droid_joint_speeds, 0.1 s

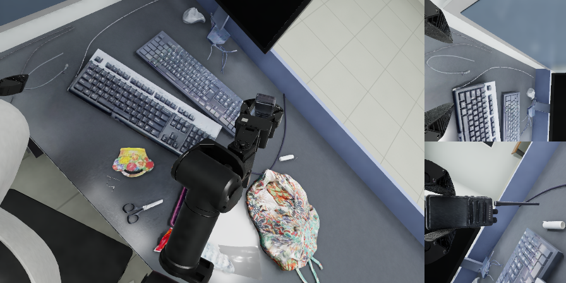R joints -15 -16 2 -124 -158 -62 -18, 616 -346 244, 93 -12 -34, -4 90 -43, 51. L joints 23 23 19 -157 62 73 32, 380 229 173, 81 -12 -58, -14 -99 0, 92. Camera 113 -159 848, 46 -15 -88, 39 -85 35

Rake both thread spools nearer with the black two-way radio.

[-0.03, 0.00, 0.05, 0.01, 0.00, -0.03, 0.02, 0.89, 0.00, 0.00, 0.00, 0.00, 0.00, 0.00, 0.00, 0.00]
